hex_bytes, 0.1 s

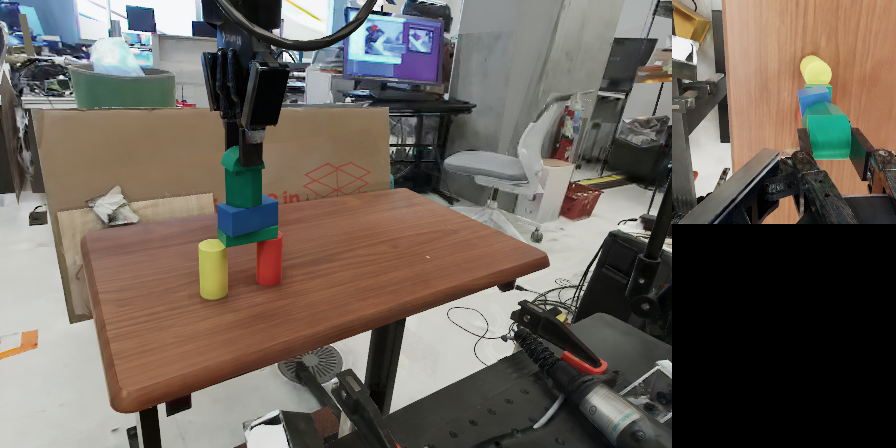R -86 105 422, 0 100 0, -57 0 82, 29. Camera 268, 3 39 92, 100 -8 0

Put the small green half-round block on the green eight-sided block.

7FC802800800800800FFD
